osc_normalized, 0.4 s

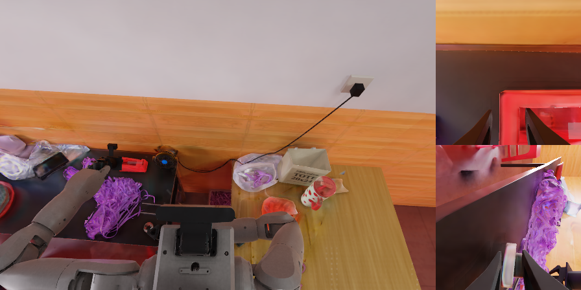R 208 268 24, 11 90 -42, 5 41 91, 21. L 572 491 66, 56 1 -83, -3 -100 -3, 33. Camera 27 -42 1232, 49 -1 -87, 1 -100 2

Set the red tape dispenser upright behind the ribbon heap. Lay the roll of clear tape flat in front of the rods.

[-0.006, -0.043, 0.004, 0.000, 0.000, 0.000, 0.54, -0.015, -0.003, 0.075, -0.005, -0.001, 0.001, 0.20]
